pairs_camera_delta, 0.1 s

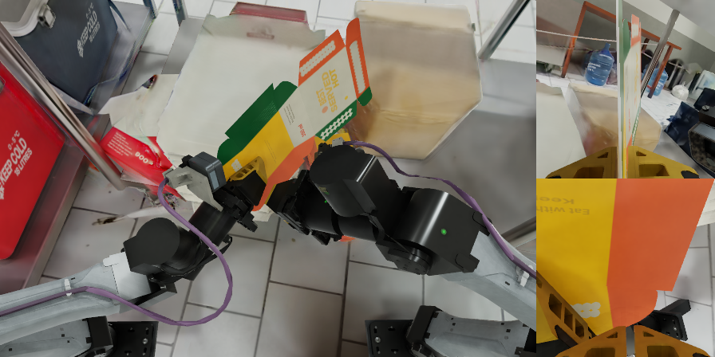R 9 35 578, -68 -7 73, 59 55 60, 0. L -21 -23 568, 56 -80 21, 72 35 -61, 2. Camera 875, 0 -43 -90

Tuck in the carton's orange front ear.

R: position x=-7 y=+13 z=+27 rotation rx=-1.6 ry=+3.3 rz=-3.3 | L: position x=+1 y=-1 z=-4 rotation rx=-0.1 ry=+1.2 rz=-0.6 grip=-2
